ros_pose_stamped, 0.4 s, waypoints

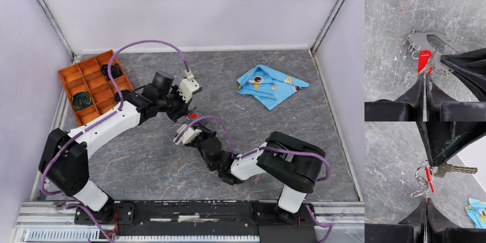R 297 -13 110, 89 43 -12, 41 -66 62, 2. L 321 23 157, 38 -65 -66, -86 -51 0, 1. Camera -164 2 955, 49 4 -87, 1 -100 -4
right_pose: {position: {x: 0.2973, y: -0.0133, z: 0.1103}, orientation: {x: 0.632, y: 0.403, z: 0.657, w: 0.075}}
right_gripper: {position: 0.0018}
left_pose: {position: {x: 0.3211, y: 0.0227, z: 0.1567}, orientation: {x: 0.790, y: -0.452, z: 0.360, w: 0.206}}
left_gripper: {position: 0.0013}

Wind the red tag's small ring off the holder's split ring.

right_pose: {position: {x: 0.2959, y: -0.0064, z: 0.1055}, orientation: {x: 0.655, y: 0.382, z: 0.650, w: 0.051}}
right_gripper: {position: 0.0000}
left_pose: {position: {x: 0.3190, y: 0.0225, z: 0.1577}, orientation: {x: 0.791, y: -0.450, z: 0.356, w: 0.212}}
left_gripper: {position: 0.0000}
